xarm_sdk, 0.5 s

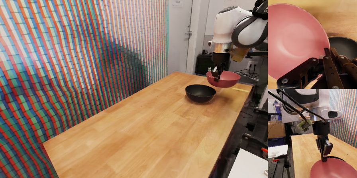R 422 -107 150, 2 -21 -98, -2 98 -21, 4. Camera 184 680 460, 70 -56 -43, -65 -75 -8
arm.set_servo_cartesian([422.0, -107.4, 150.2, -167.6, 1.2, -178.8])
arm.set_gripper_position(36)

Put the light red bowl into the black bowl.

arm.set_servo_cartesian([470.8, -37.1, 160.1, -168.1, -0.1, -180.0])
arm.set_gripper_position(0)
